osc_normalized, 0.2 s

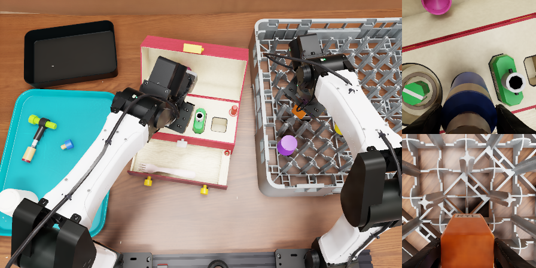R 392 -249 118, 21 -25 -95, -73 -69 2, 37. L 350 81 167, 37 -20 -91, -43 -90 2, 40. Camera 32 36 907, 33 -1 -94, -2 -100 1

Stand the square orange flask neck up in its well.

[0.000, 0.000, 0.000, 0.000, 0.000, 0.000, 0.29, -0.012, 0.003, -0.031, -0.018, -0.076, 0.001, 0.19]
